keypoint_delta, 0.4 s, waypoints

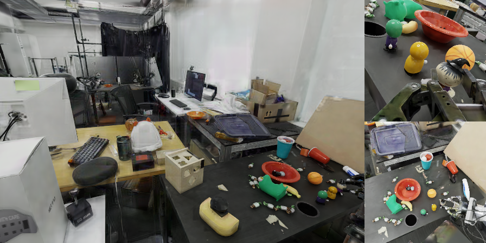R 759 552 662, -87 25 42, 33 -33 89, 35. Camera 603, 0 35 94, 100 -1 0

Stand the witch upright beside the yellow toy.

R500501502512489531489511470
